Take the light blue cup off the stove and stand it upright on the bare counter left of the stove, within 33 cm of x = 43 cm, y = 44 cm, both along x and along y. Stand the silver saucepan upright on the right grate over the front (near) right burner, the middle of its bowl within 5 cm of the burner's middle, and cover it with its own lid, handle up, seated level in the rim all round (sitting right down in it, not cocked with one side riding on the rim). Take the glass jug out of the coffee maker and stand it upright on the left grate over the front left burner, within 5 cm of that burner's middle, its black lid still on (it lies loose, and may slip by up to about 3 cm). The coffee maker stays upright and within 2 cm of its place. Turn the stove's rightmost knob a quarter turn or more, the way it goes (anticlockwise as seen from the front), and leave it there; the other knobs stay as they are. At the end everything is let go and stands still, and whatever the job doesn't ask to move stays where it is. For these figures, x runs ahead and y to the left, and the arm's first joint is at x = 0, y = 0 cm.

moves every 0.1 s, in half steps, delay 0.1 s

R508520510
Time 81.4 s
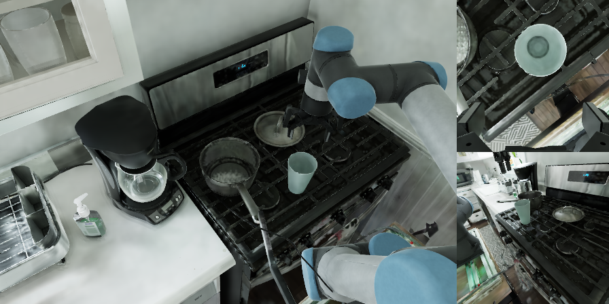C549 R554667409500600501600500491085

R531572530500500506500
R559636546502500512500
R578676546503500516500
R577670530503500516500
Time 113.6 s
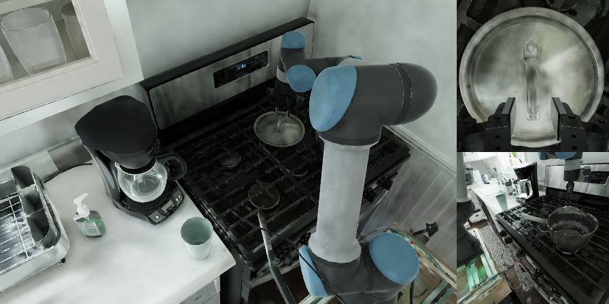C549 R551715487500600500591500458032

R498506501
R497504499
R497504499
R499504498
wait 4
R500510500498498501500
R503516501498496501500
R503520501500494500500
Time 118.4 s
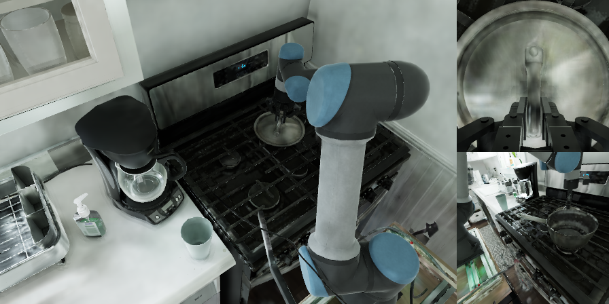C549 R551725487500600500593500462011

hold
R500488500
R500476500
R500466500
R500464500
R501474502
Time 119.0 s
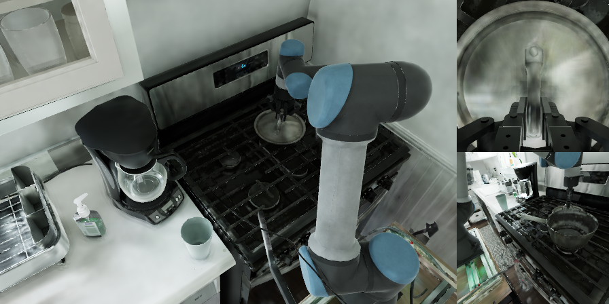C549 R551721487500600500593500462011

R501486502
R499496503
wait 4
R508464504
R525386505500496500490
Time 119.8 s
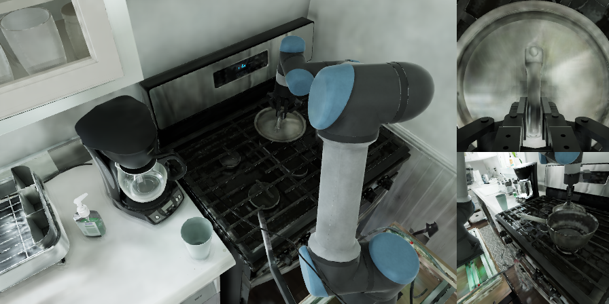C549 R551719487500600500593500462011

R540312500500492500490
R537320492500492500490
R521400493
R508472498
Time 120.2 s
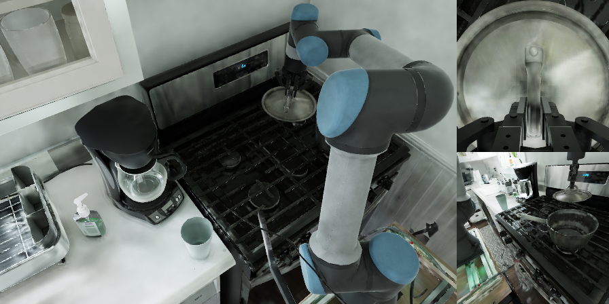C549 R556692487500600500594500466011

hold
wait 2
R510502499
R532502496500494500490
R564504490500486500490
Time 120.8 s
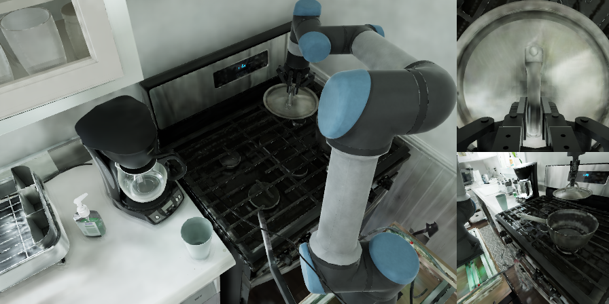C549 R558690486500600500594500466011

R592506480500480500490
R615510471500476500490
R627512463500474500490
R629512456500472500490
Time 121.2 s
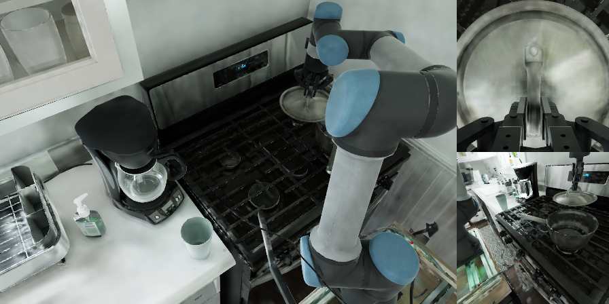C549 R574691483500600500598500478011

R622512450500472500490
R611514447500474500490
R595514450498478501490
R571512460498482501490
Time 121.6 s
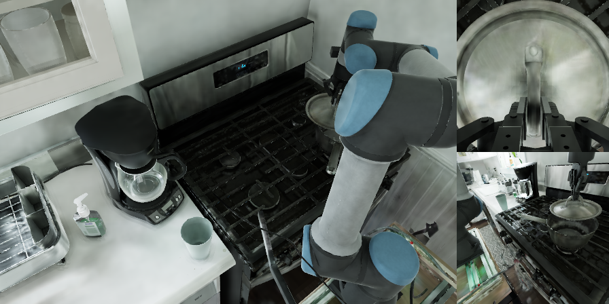C549 R596693474500600500600500495011

R544508473500488500490
R518504486
R504502494
hold
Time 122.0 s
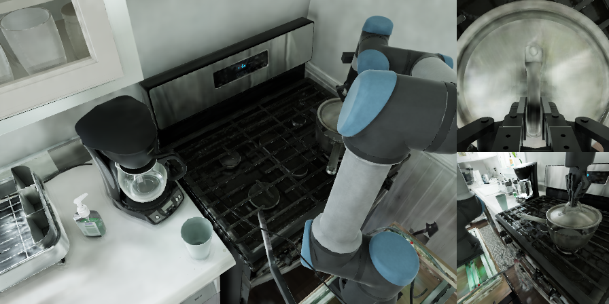C549 R603694470500600500600500502011

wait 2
R499506498
R499510498
R500514500
R500514500
R500514500
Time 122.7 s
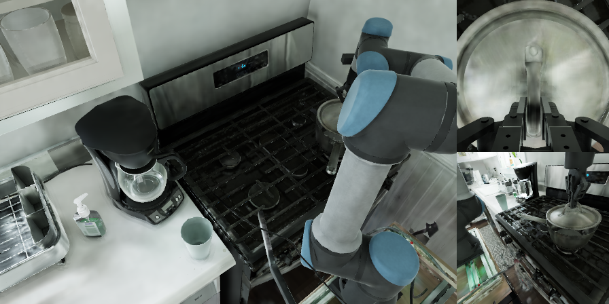C549 R603695470500600500600500502011

R499512498
R499512498
R501512497
R502512499
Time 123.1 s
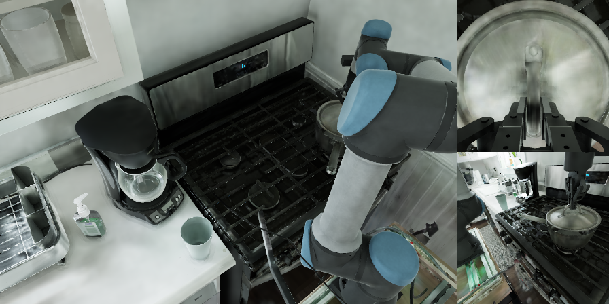C549 R603697470500600500600500502011

R500510500
R500510500
R499510498
R499512498
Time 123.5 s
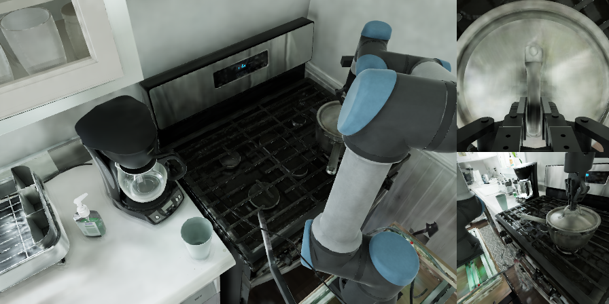C549 R604698470500600500600500502011

R499512498
R500512500
R500512500
R500512500
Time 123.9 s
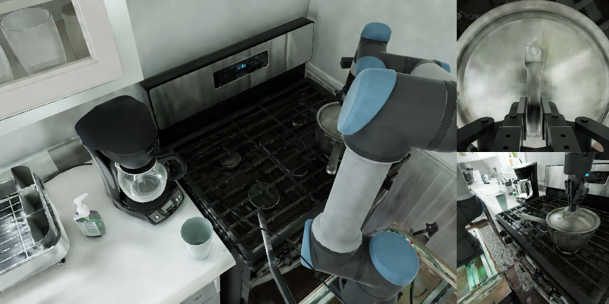C549 R604699470500600500600500502011

R499512498
R499510498
R499508498
R500506500
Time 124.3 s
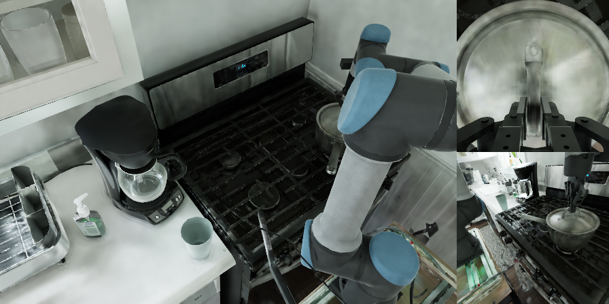C549 R604700470500600500600500502011

R500506500
R500504500
hold
hold
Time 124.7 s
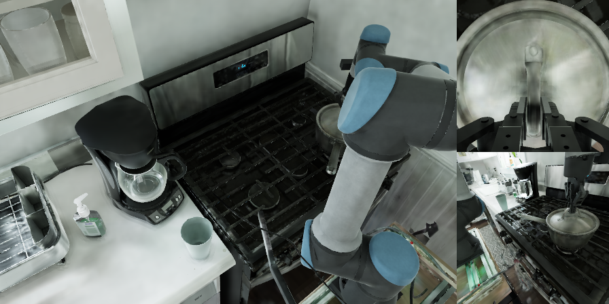C549 R604700470500600500600500502011

hold
R500500500498502501529
R500500500500502500529
R500500500500500500529
R500498500500500500518
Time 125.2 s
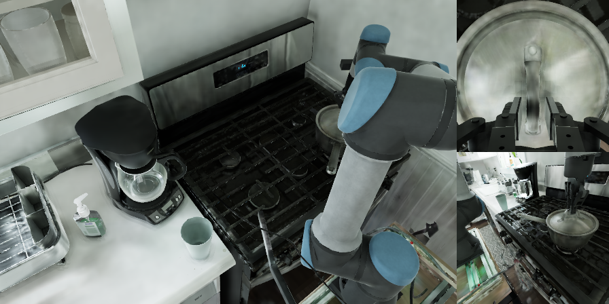C549 R604701470500600499600500501028

R500486500500500500506
R500474500
R500466500
R501464502
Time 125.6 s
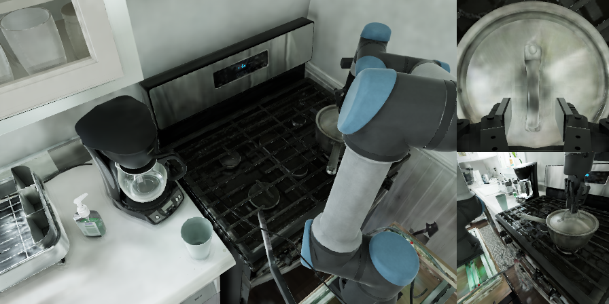C549 R604698470500600499600500501040

R501464502
R501472502
R500470500
R500468500
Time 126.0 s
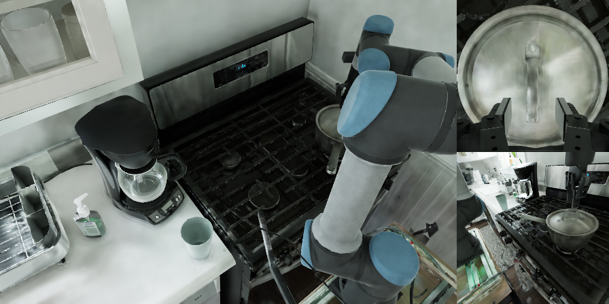C549 R604693470500600499600500501040

R500460500
R500462500
R501462502
R501474502
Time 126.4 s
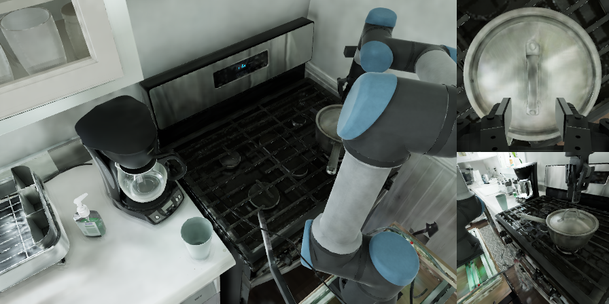C549 R604688470500600499600500501040

R501484502
R500494500
R500494500
R500496500
R500496500
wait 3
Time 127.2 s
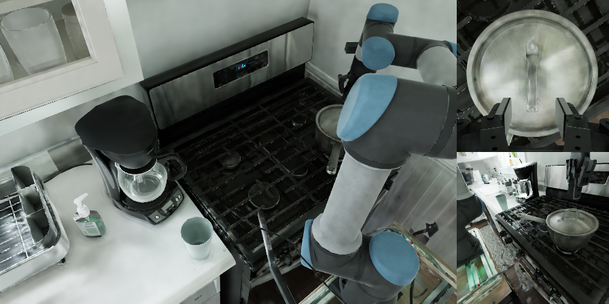C549 R603685470500600500600500501040

hold
R485504505501496502500
R447516517505484509500
R390532532513466519500
R328548539520448529500
R274558536524432536500
R230562518529418543500
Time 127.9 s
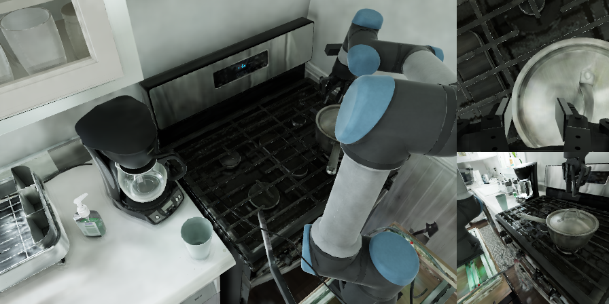C549 R582690475487599507596511524040

R200558490533410548500
R298538482521440533500
R292530456524438534500
R272524425529428539500
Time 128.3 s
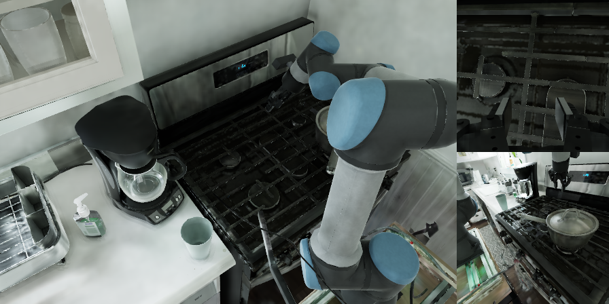C549 R538698475458590511570524567040

R296522428526436534500
R310514406524438536500
R310506381526436540500
R259500328537416555500
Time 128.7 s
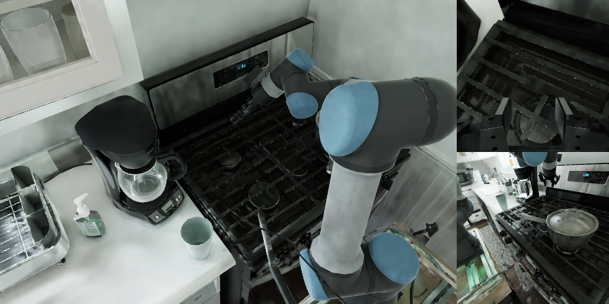C549 R502700462436577505533522592040

R304492324533428550500
R352492336527440544500
R398492367519454534500
R440496414511472522500
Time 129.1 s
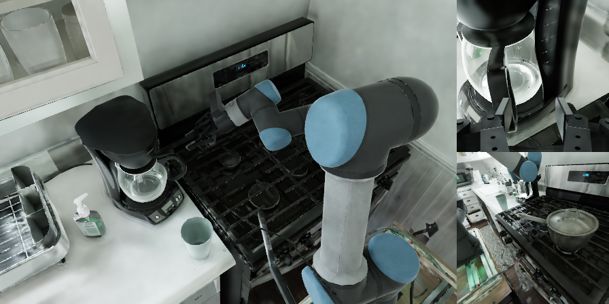C549 R468698432418555486486504599040

R474502458503488510500
R493508485
R500508494
R501508496
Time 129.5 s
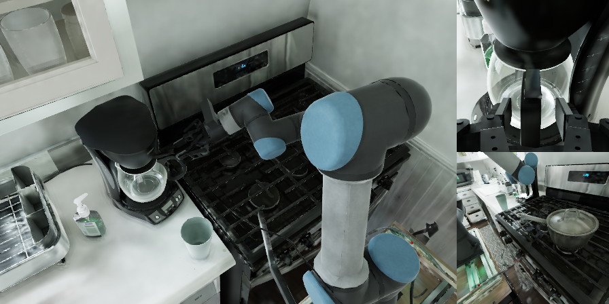C549 R463697425416550481477500597040

R501506496
R499506496
R499504496
hold
hold
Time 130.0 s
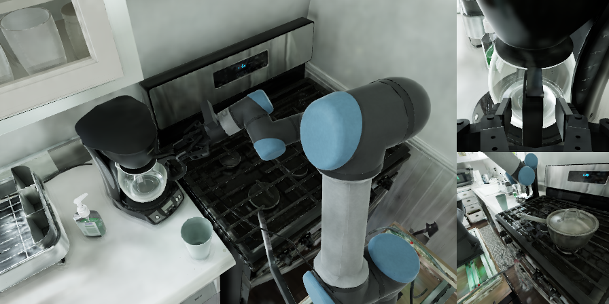C549 R463697425416550480477500597040

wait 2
R493506498
R484510497500502500500
R480512496
R480510498500504500500
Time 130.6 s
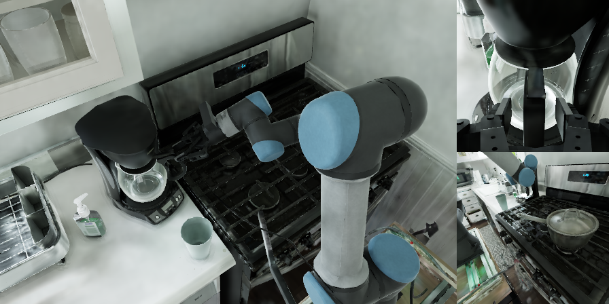C549 R462699424416550480478500597040

R485508499
R485508499
R487508498
R487508500
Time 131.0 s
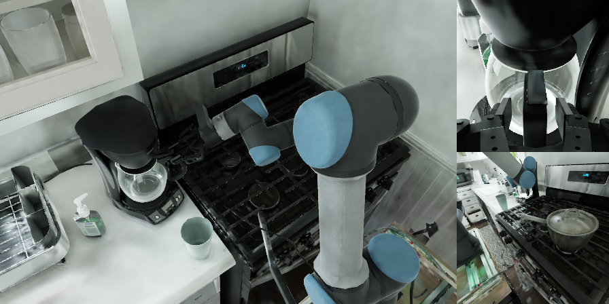C549 R459700423415550481479501598040

R488506502
R488504502
R490504501
R490504501
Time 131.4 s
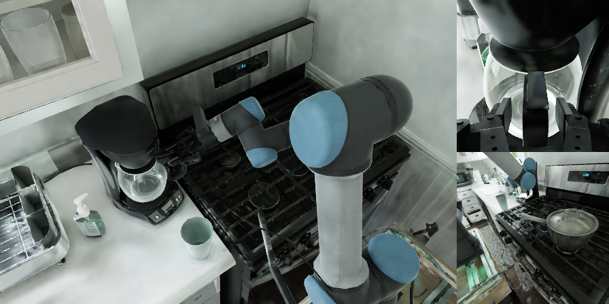C549 R457702423415550481479501598040

R492504501
R492502502
R492502502
R492502502
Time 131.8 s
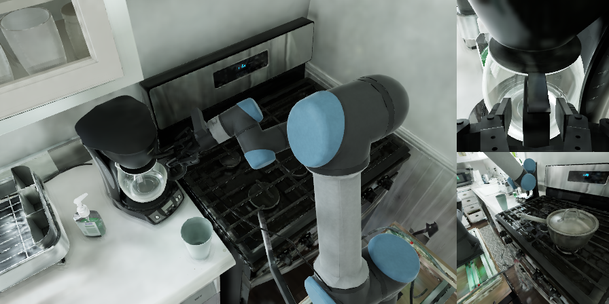C549 R455702422415550481479501598040

R492502502
R494500502
R494500502
R494502502
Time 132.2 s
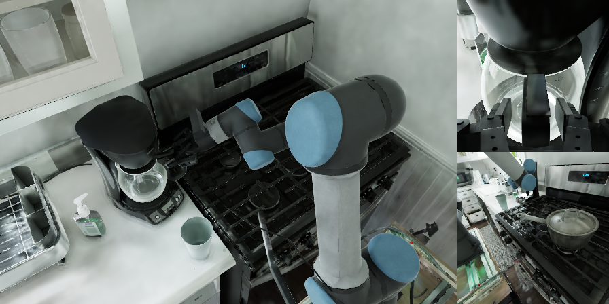C549 R454703422415550481479501598040

R495502504
R495502504
R494500502
R492502502
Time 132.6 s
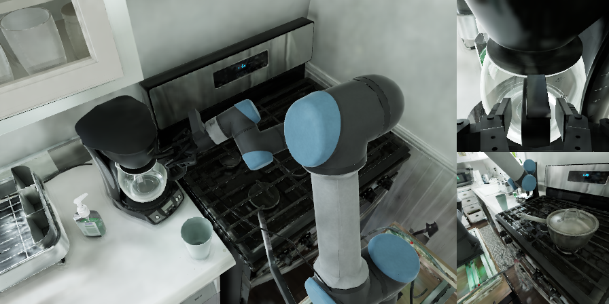C549 R454703422415550481479501598040

R492502502
R495502504
hold
hold
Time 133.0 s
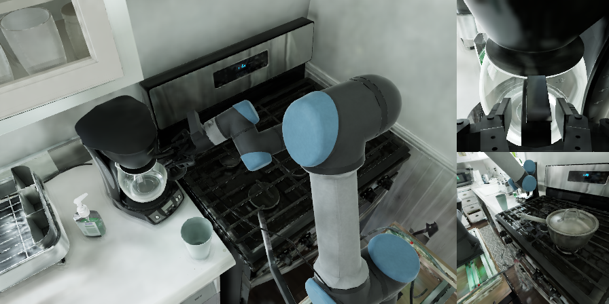C549 R453704422415550481479501598040

R499498503
hold
hold
hold
R500500500500502500460
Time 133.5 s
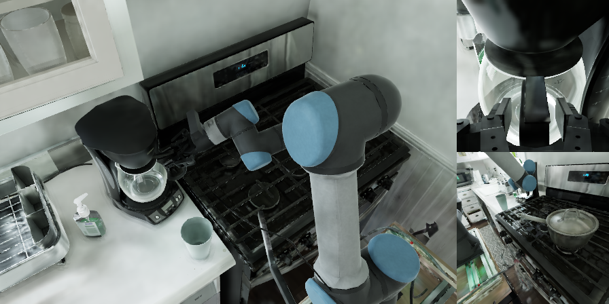C549 R453704422415550482479500598040

R500500500500502500460
R500500500500502500462
R500502500500500500477
R500502500500500500479
